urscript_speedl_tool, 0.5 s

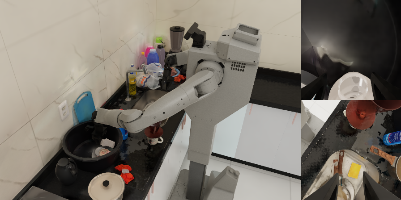R 98 1019 1619, -18 86 -47, -94 -29 -17, 34. L -349 1276 1362, -5 100 -8, 28 8 96, 59. Camera 1504, 0 56 83, 100 0 0

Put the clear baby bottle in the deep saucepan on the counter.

speedl(in_tool([0.000, 0.000, 0.000, 0.00, 0.00, 0.00]), a=5) # right
rq_move(159) # right
speedl(in_tool([-0.008, 0.001, 0.000, 0.02, 0.01, 0.00]), a=5) # left
rq_move(202) # left
